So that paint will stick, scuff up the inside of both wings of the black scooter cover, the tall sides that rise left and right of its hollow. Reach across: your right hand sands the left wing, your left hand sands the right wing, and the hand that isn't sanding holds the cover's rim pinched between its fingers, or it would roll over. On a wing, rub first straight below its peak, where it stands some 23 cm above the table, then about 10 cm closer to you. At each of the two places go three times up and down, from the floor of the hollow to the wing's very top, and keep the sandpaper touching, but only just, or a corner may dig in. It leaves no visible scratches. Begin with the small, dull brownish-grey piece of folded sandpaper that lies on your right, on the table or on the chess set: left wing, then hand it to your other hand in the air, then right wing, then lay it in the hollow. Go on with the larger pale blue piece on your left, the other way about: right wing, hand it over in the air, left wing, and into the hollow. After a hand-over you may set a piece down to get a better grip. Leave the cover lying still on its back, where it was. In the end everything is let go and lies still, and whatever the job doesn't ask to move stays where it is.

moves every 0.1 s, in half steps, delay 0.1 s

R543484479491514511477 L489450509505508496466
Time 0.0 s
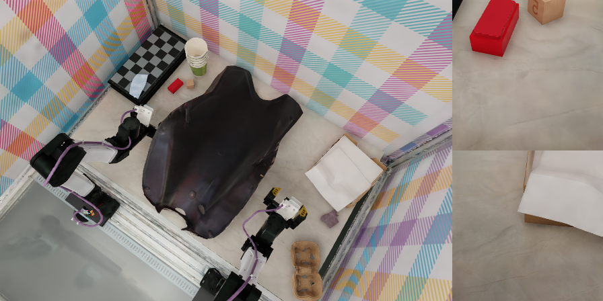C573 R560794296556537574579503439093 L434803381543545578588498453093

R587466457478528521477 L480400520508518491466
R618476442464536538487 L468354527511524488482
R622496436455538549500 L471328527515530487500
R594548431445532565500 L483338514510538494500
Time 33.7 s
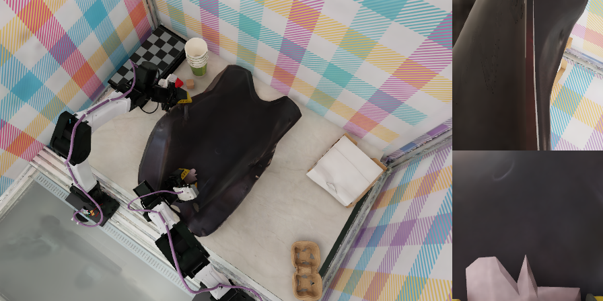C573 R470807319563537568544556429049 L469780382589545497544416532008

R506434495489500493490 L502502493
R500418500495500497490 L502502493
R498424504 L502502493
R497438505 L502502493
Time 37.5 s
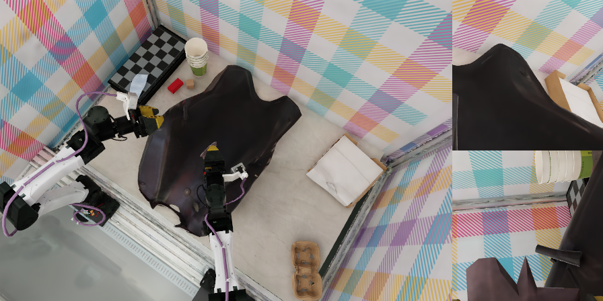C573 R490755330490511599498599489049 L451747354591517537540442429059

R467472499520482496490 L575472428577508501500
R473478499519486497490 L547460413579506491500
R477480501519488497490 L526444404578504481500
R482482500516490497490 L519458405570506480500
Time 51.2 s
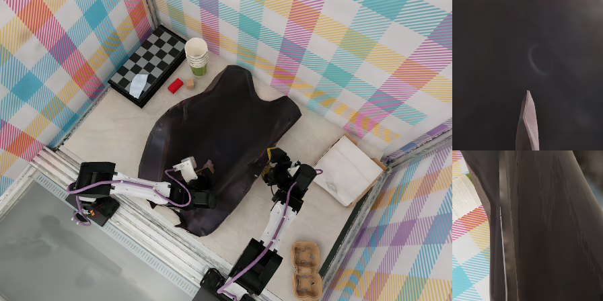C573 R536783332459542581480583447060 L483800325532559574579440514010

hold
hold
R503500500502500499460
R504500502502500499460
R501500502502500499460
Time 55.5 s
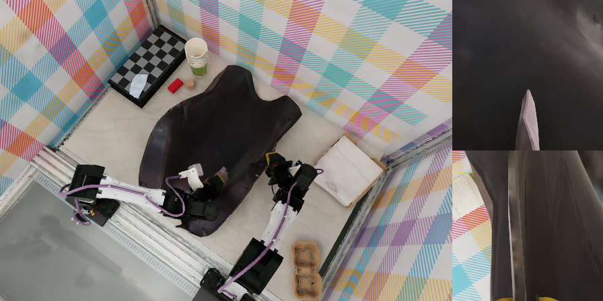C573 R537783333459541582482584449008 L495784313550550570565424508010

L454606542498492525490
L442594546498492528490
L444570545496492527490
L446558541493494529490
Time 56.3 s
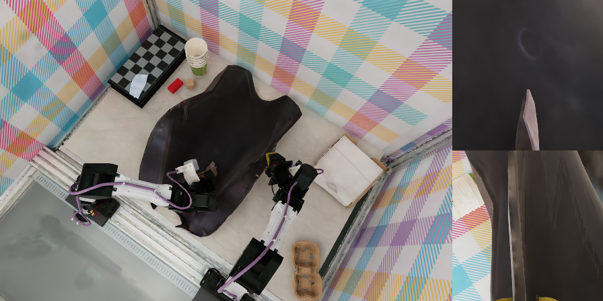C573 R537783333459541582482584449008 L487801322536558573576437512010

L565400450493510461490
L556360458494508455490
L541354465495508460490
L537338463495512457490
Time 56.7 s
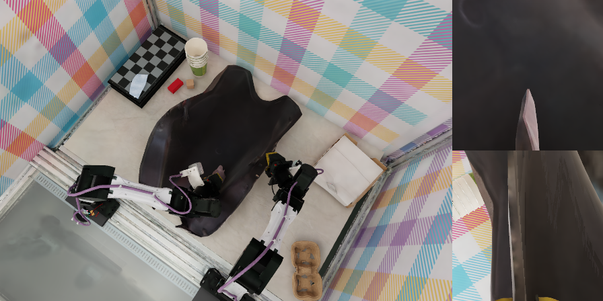C573 R537783333459541582482584449008 L494791316545553571570429509010

L536334465494512453490
L531344471492510454490
L530366474492510457490
L532380476492510457490
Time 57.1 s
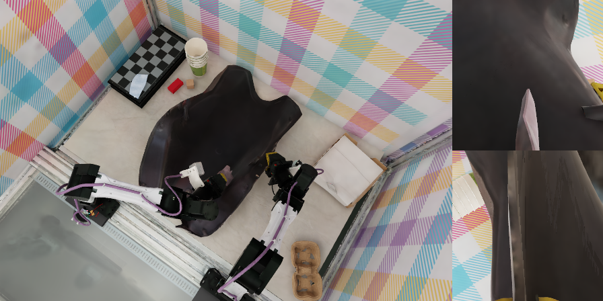C573 R537783333459541582482584449008 L499772312557546568555417509010

L526412472492512462490
L524434469491516465490
L532442470491510471490
L538448470493506477490
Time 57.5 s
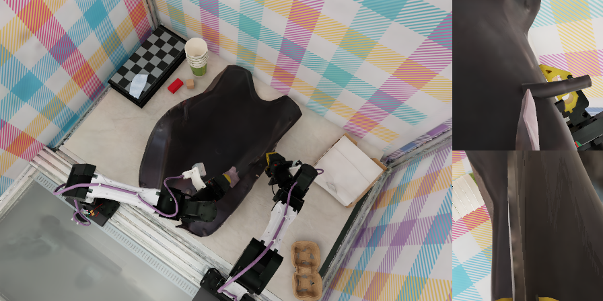C573 R537783333459541582482584449008 L503765308564540566545411510010

L509450492497506497490
L483460514501506517490
L450518534505502537490
L435554544506502547490
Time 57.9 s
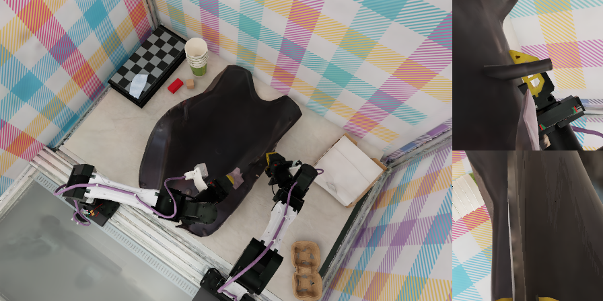C573 R537783333459541582482584449008 L505759306565539565544411510010

L447598542506496535490
L460634536503492521490
L469640529503492519490
L484624527502490514490
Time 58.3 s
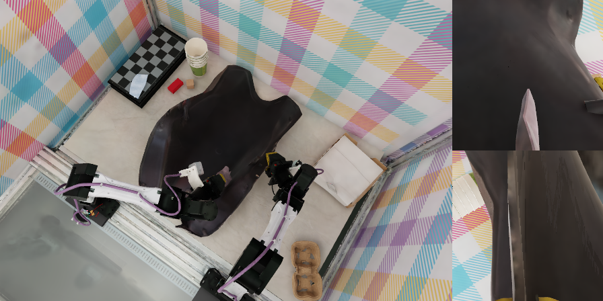C573 R537783333459541582481584449008 L497776311554550568562422507010

L483610535502490514490
L473612539500490518490
L453606543498492525490
L441592548498492528490
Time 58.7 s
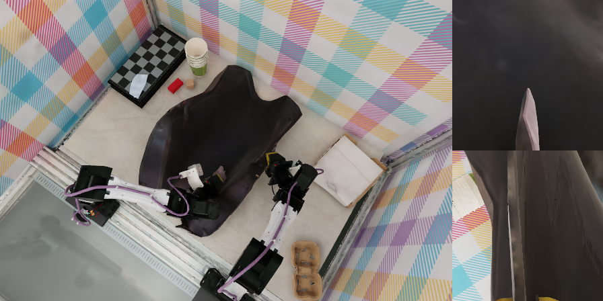C573 R537783333459541582481584449008 L492794317544553572571430508010

L445564547498492525490
L454546542498492523490
L467532526499494517490
L473530515498498513490
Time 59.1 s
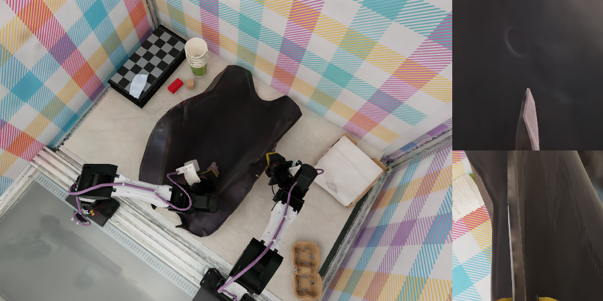C573 R537783333459541582481584449008 L487799322537556574575435511010

L479526510496498511490
L481524508496498508490
L481524508496498508490
L484522509496500508490
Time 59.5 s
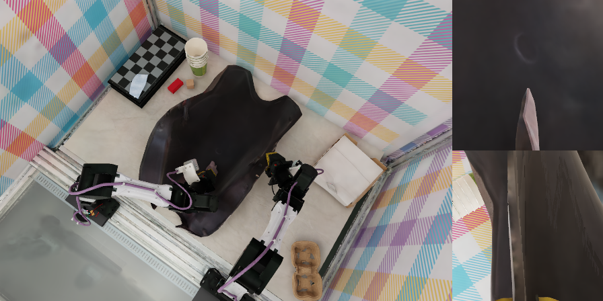C573 R537783333459541582481584449008 L486800323535557575577437511010

L485522507498500507490
L488516505
L496508501
hold
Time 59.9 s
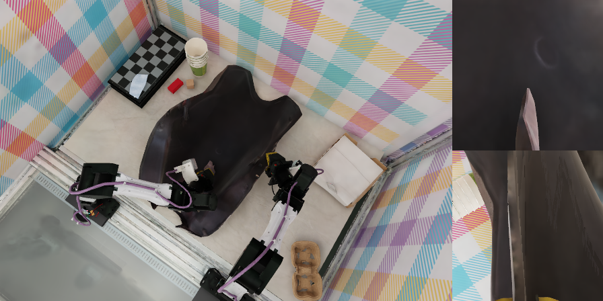C573 R537783333459541582481584449008 L484803324533558574578439513010

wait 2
L521472485499504483490
L541444471497508466490
L565432453496510461490
L586422440495512460490
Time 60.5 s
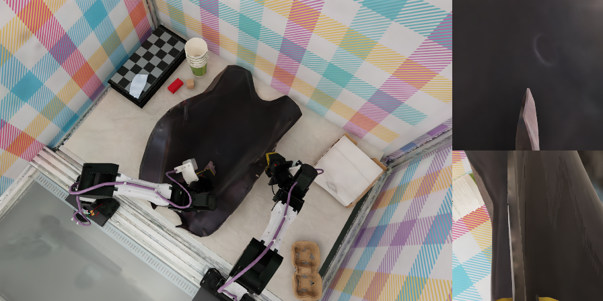C573 R537783333459541582481584449008 L486802323536557573576436513010

L583374440497510456490
L572336449500508450490
L555330456498508452490
L545320457500510453490
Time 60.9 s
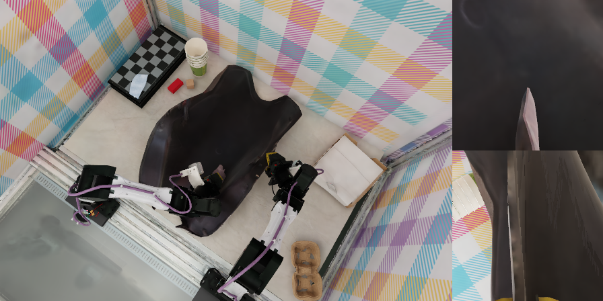C573 R537783333459541582481584449008 L494792317545553572569428510010

L543310458496510449490
L541310462496510446490
L538330465494510447490
L537346466494510447490
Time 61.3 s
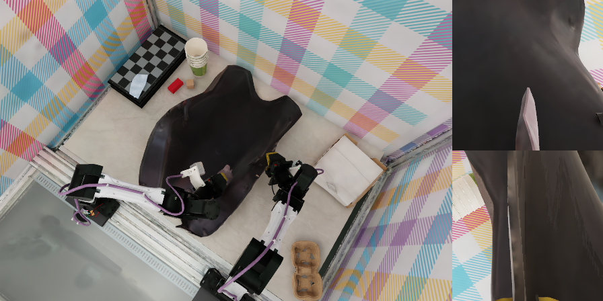C573 R537783333459541582481584449008 L499775313556545569556418509010

L534380463492512454490
L530402458489514457490
L539408454490510461490
L546412453493506467490
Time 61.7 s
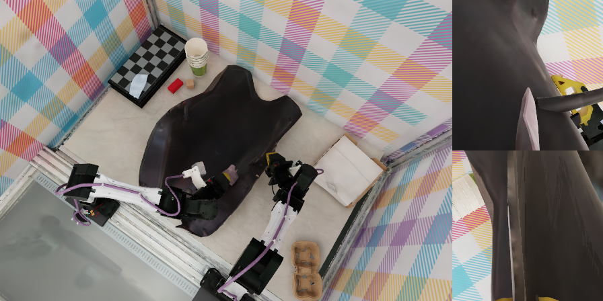C573 R537783333459541582481584449008 L503768311562540568547412509010

L524414472496506485490
L495426497500506506490
L458486525503502529490
L441530532507500539490
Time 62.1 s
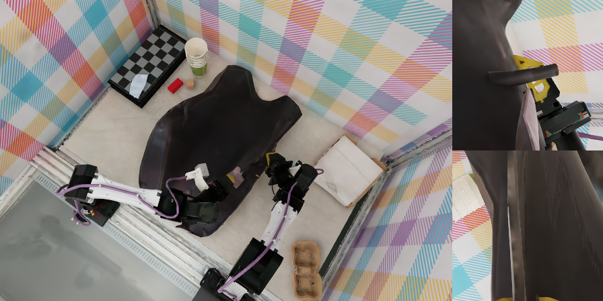C573 R537783333459541582481584449008 L505762307564540566547412508010

L452572533504494526490
L465606527503490513490
L476610521502490509490
L490596519502490506490
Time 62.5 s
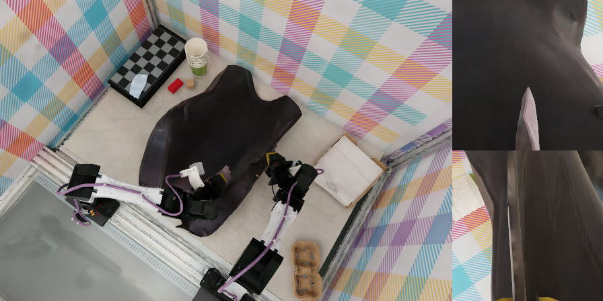C573 R537783333459541582481584449008 L497778312553549569563422507010

L491582526502490506490
L483580530503490510490
L467576536501492517490
L456562540501490520490
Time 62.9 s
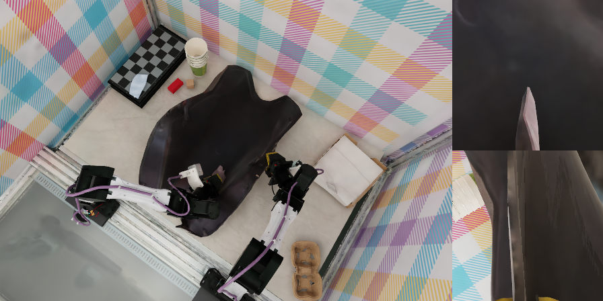C573 R537783333459541582481584449008 L492794317544552573570429508010

L457544536498492520490
L461534531495494522490
L457488487516506518490
L449448446533518514490
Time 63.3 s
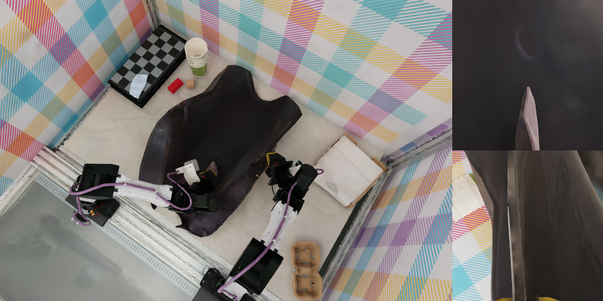C573 R537783333459541582481584449008 L486802323536557574577437511010

L441442419546526514490
L446432402552530508490
L449466409554526504490
L447508419556522505490
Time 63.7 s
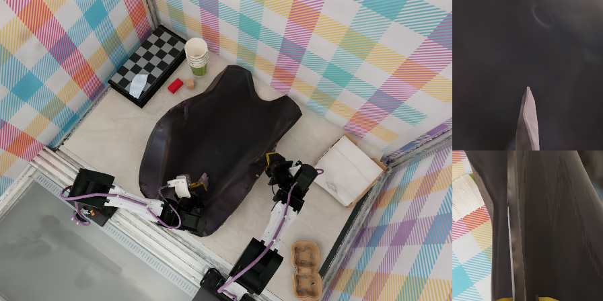C573 R537783333459541582481584449008 L477801309542548577583445490010

L484494438538512489490
L522474452517506470490
L551416462495500451490
L566380454483500443490
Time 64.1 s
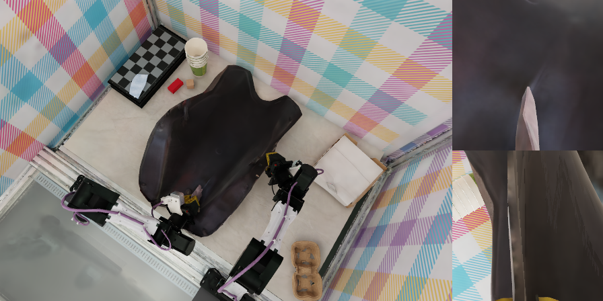C573 R537783333459541582481584449008 L474804299549534580581448473010

L562354455482502445490
L556336455480504446490
L543340455478506443490
L536354456478504443490
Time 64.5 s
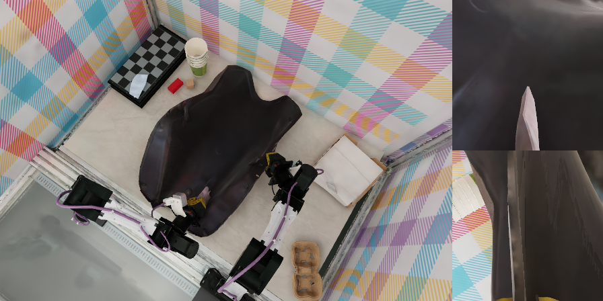C573 R537783333459541582481584449008 L480792296554531578572435476010

L530378458476504444490
L530392458476502444490
L536422465482500457490
L545446467490500469490
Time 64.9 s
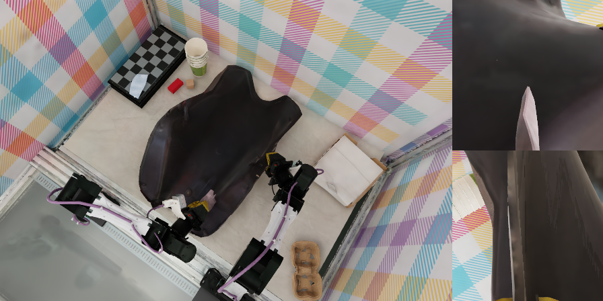C573 R537783333459541582481584449008 L485781290562527574557420481010

L522482486499500493490
L497524505507502515490
L476526518516500528490
L466520518518498537490
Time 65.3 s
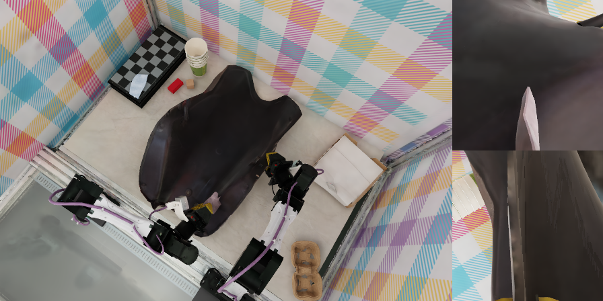C573 R537783333459541582481584449008 L487780289563526573555418483010

L457548526518498537490
L452572533515498530490
L461592531512496527490
L471600525513496528490
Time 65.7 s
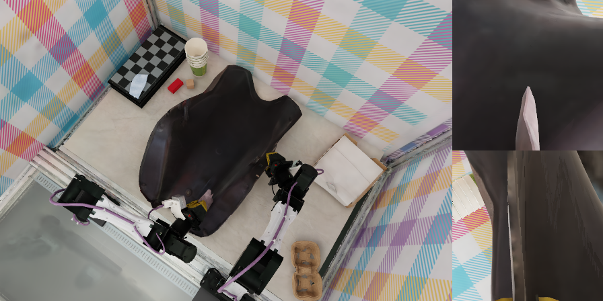C573 R537783333459541582481584449008 L480790294557529577569431476010

L474592525510496528490
L464576528508498525490
L458552528508498528490
L461530528510498528490
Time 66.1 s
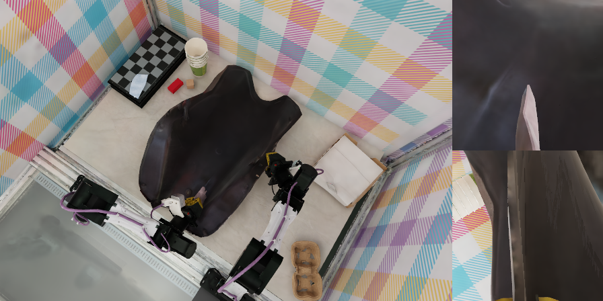C573 R537783333459541582481584449008 L475802298551532580578444473010

L479508518509498516490
L483502511506498510490
L490498506504500507490
L493496504504500505490
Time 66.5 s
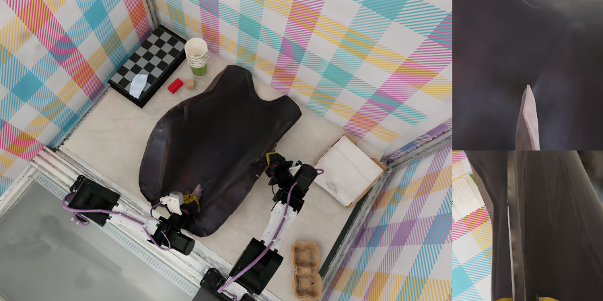C573 R537783333459541582481584449008 L472805300548534581582450472010

L494496505
L494496505
L495496504
L497494503
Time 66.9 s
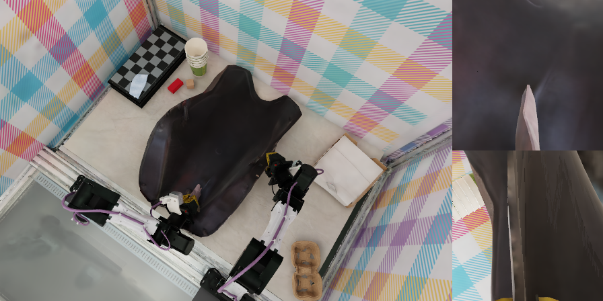C573 R537783333459541582481584449008 L471805300547534581583452472010

L498494501
L500492500
L501494502
L503492500
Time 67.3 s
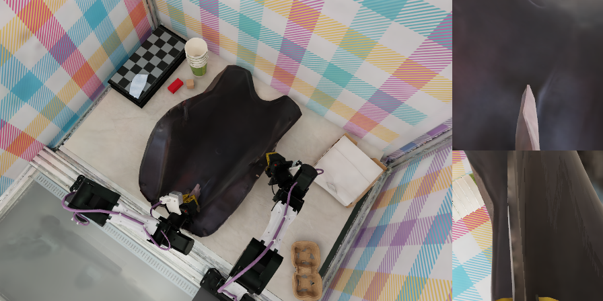C573 R537783333459541582481584449008 L471805301547534581584453472010

L503492500
L526478478493502482490
L549462459486504468490
L567424446479506457490
L577388440473504447490
L567368443474506448490
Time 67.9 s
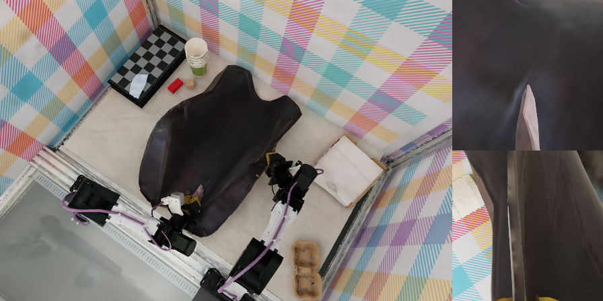C573 R537783333459541582481584449008 L475802298550534580580446473010

L552360450478508453490
L542372454477508451490
L536386456477508451490
L535406455474506451490
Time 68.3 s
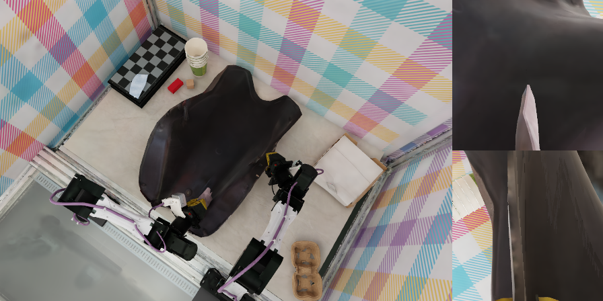C573 R537783333459541582481584449008 L482786293557530576567429478010

L535414455473504450490
L546442456479504460490
L553466458485504470490
L529502481498502491490
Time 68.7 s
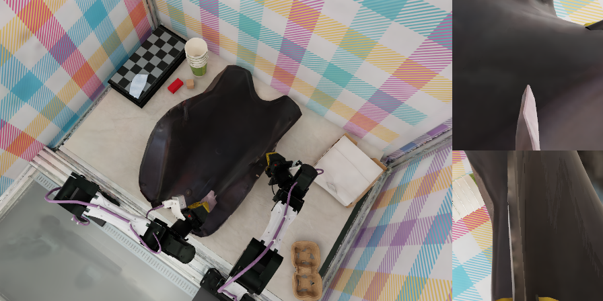C573 R537783333459541582481584449008 L486778289563527573555418483010

L501538502509502513490
L482540513516500528490
L473530515518498534490
L466554521516498531490
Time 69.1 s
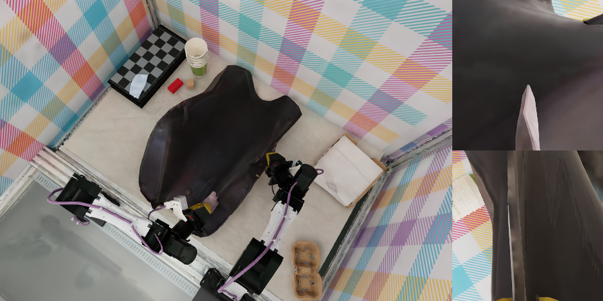C573 R537783333459541582481584449008 L485781290562528573559422480010

L461582528514496525490
L467604526512496524490
L476616521514496525490
L480594520510496521490
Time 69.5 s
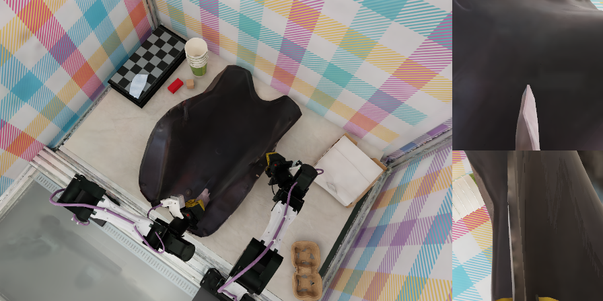C573 R537783333459541582481584449008 L479792294556531577572436474010

L471574525509496516490
L465554527506496519490
L467540526508496522490
L505496496496498498490
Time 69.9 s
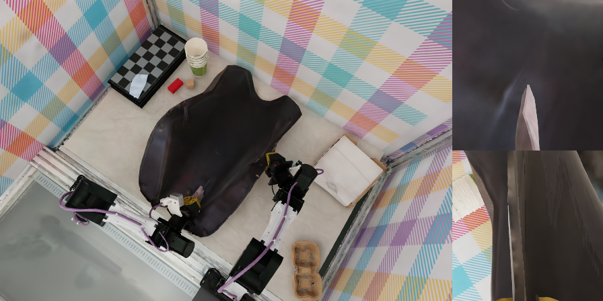C573 R537783333459541582481584449008 L473802299550532580580448471010

L534462472484502475490
L555436456478504461490
L567414446475504455490
L562390450474506454490
